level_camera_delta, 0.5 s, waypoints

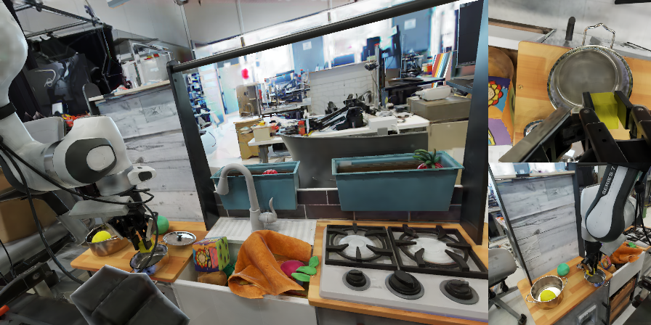R -343 344 542, 0 100 2, -99 0 14, 29. Camera 411, -6 30 95, 98 19 0

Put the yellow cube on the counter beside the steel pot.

R498488490498500500471
